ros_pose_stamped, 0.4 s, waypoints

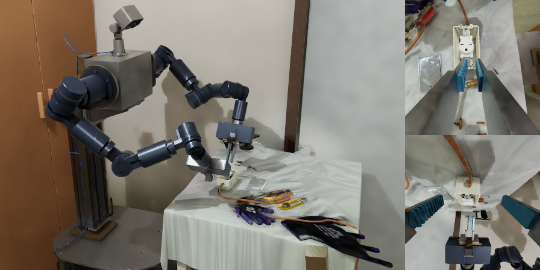R 483 -92 83, 5 74 -67, -100 5 -2, 92. L 496 46 102, -6 -44 -90, -99 11 1, 13. Camera 994 -1677 871, -32 88 -34, 94 34 0
right_pose: {position: {x: 0.4825, y: -0.0917, z: 0.0831}, orientation: {x: -0.633, y: 0.659, z: 0.273, w: 0.299}}
right_gripper: {position: 0.0920}
left_pose: {position: {x: 0.4960, y: 0.0463, z: 0.1016}, orientation: {x: 0.651, y: -0.725, z: 0.145, w: 0.173}}
left_gripper: {position: 0.0135}

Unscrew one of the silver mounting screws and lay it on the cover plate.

right_pose: {position: {x: 0.4847, y: -0.0895, z: 0.0846}, orientation: {x: -0.614, y: 0.671, z: 0.282, w: 0.307}}
right_gripper: {position: 0.0910}
left_pose: {position: {x: 0.4972, y: 0.0451, z: 0.0985}, orientation: {x: 0.621, y: -0.752, z: 0.141, w: 0.168}}
left_gripper: {position: 0.0114}
